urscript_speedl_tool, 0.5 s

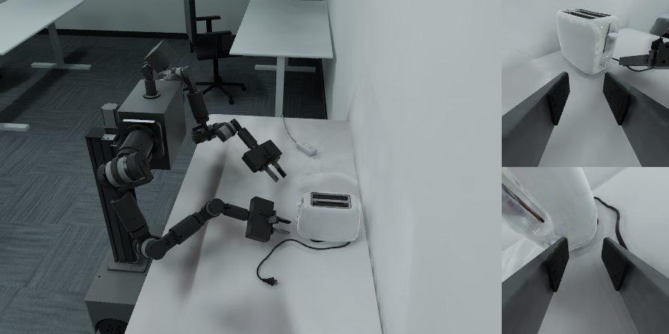R 139 1205 1343, 88 45 12, -13 49 -86, 37. L 120 1117 1562, 62 48 -63, -71 0 -70, 38. Camera 1262, 0 56 83, 100 0 0

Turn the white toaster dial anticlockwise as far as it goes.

speedl(in_tool([-0.045, -0.055, 0.013, 0.12, 0.00, 0.08]), a=5) # right
rq_move(152) # right
speedl(in_tool([0.000, 0.000, 0.000, 0.00, 0.00, 0.00]), a=5) # left
rq_move(148) # left
